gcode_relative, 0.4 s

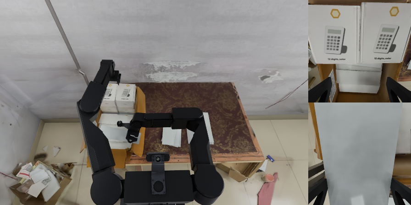R 327 146 273, -17 28 -94, 97 -13 -22, 85. L 645 276 403, 0 0 -100, -3 -100 0, 74. Camera -105 36 1309, 55 -3 -83, -2 -100 2

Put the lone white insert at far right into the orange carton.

T1 G91 G1 X-8.8 Y37.8 Z-18.6 A-0.7 B1.9 C4.8 S77.8
T2 G91 G1 X0.0 Y0.0 Z0.0 A0.0 B0.0 C0.0 S74.5
